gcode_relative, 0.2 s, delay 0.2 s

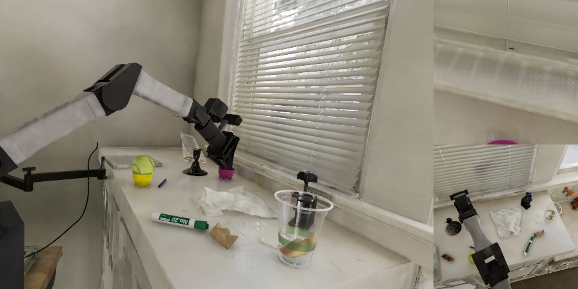R 661 -20 42, 80 -3 -60, -4 -100 0, 33. Camera -34 -647 248, 71 69 -14, 71 -70 10

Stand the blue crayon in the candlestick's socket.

G91 G1 X-7.6 Y-1.1 Z25.7 A0.0 B-1.6 C0.6 S33.1
